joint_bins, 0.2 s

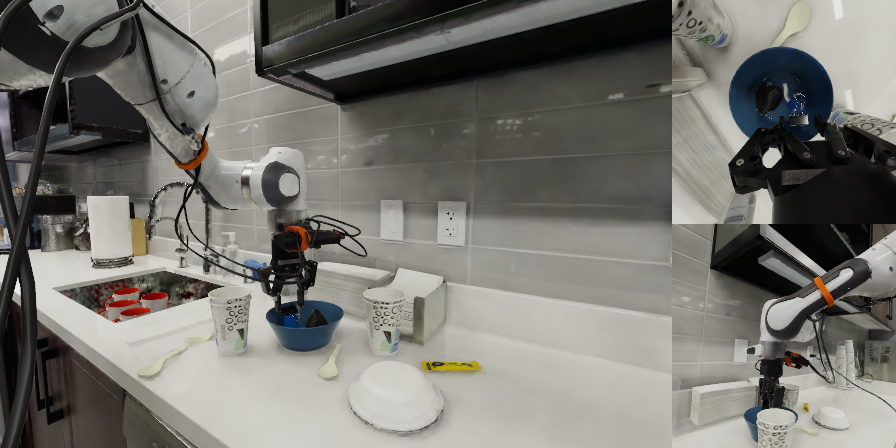R joints 15 30 3 -93 -2 123 -57, 652 208 86, 0 0 -100, -98 22 0, 54. Camera 186 -356 342, 74 67 -10, 67 -74 0

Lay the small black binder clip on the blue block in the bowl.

128 120 129 138 129 111 128 155
